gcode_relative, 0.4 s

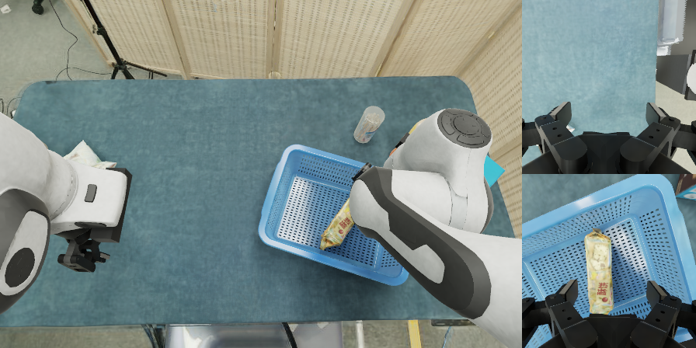R 464 -247 162, 0 1 -100, -59 -81 -1, 78. L 329 258 317, 0 -1 -100, -100 -3 0, 85. Camera 225 7 860, 38 1 -93, 7 -100 2

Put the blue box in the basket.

T1 G91 G1 X25.9 Y-100.5 Z20.4 A-0.2 B0.1 C-3.0 S77.9
